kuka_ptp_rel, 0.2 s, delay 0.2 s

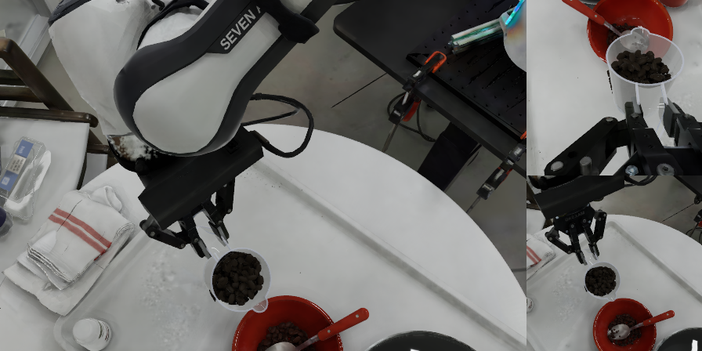R joints -11 40 -9 -94 40 121 50, 650 -113 197, 6 48 -87, 100 -6 3, 25. Camera 740 80 831, -29 -31 -90, -73 69 0

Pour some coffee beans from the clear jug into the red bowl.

PTP_REL {A1 1.87, A2 0.39, A3 -0.71, A4 0.50, A5 -1.41, A6 0.94, A7 0.67}
GRIP(0.0)
